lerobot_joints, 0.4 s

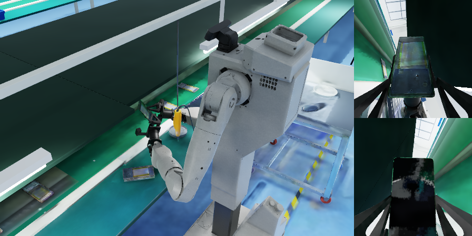R joints 2 -9 18 92 -79 -22 22, 582 6 186, 70 68 19, 33 -7 -94, 80. L joints 1 32 -37 -94 104 5 33, 525 35 168, 67 -68 29, -34 7 94, 89. Camera -552 1298 1316, 48 -67 -56, -82 -58 0
{"right_j1.pos": 2.2, "right_j2.pos": -8.7, "right_j3.pos": 18.0, "right_j4.pos": 92.2, "right_j5.pos": -78.6, "right_j6.pos": -21.9, "right_j7.pos": 21.5, "right_grip.pos": 89, "left_j1.pos": 0.5, "left_j2.pos": 32.0, "left_j3.pos": -36.8, "left_j4.pos": -94.0, "left_j5.pos": 104.1, "left_j6.pos": 4.7, "left_j7.pos": 33.3, "left_grip.pos": 99}

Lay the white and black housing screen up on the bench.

{"right_j1.pos": 2.2, "right_j2.pos": -9.0, "right_j3.pos": 18.1, "right_j4.pos": 92.3, "right_j5.pos": -78.5, "right_j6.pos": -22.1, "right_j7.pos": 21.8, "right_grip.pos": 43, "left_j1.pos": 0.2, "left_j2.pos": 34.4, "left_j3.pos": -34.9, "left_j4.pos": -93.7, "left_j5.pos": 105.8, "left_j6.pos": 6.6, "left_j7.pos": 34.4, "left_grip.pos": 100}
